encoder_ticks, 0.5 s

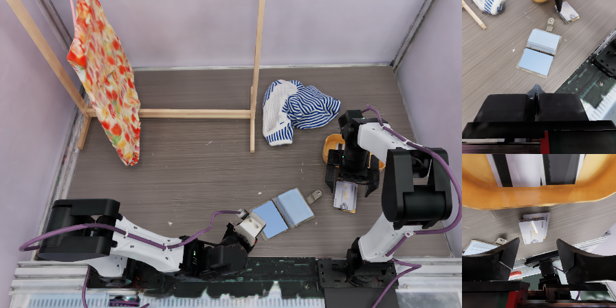R joints 1 96 56 -53 11 15, 230 -319 41, -4 -18 -98, -23 -96 18, 86. L joints -92 87 28 21 -41 -27, 89 -30 58, 63 -61 -48, -70 -72 0, 0. Camera -172 0 960, 50 2 -87, 0 -100 -3
2062,3139,2689,1446,2169,2220,86,1004,3038,2364,2286,1582,1743,0

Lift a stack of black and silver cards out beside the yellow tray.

2066,3153,2707,1427,2180,2237,86,1004,3038,2364,2286,1582,1743,0
